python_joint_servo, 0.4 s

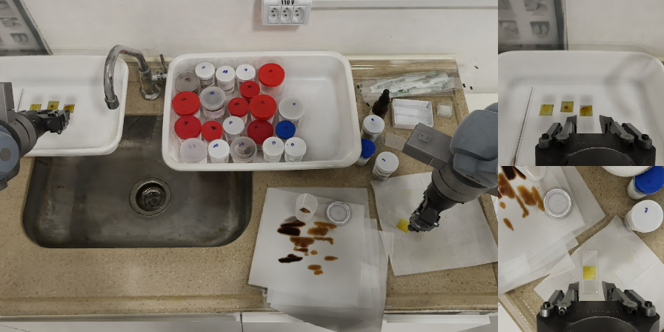R joints -96 -69 27 112 101 -21 -24, 385 -302 45, 0 0 -100, 82 -57 0, 33. L joints 113 38 -47 -96 -128 3 -15, 626 389 46, 68 0 -73, 0 -100 0, 34. Camera 121 6 836, 43 -1 -90, -1 -100 0
right.servo_j([-1.669, -1.213, 0.478, 1.950, 1.768, -0.366, -0.416])
right.gripper.move(0.033)
left.servo_j([1.970, 0.658, -0.826, -1.673, -2.242, 0.048, -0.266])
left.gripper.move(0.034)

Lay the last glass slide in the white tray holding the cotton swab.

right.gripper.move(0.034)
left.servo_j([1.932, 0.635, -0.821, -1.697, -2.230, 0.072, -0.279])
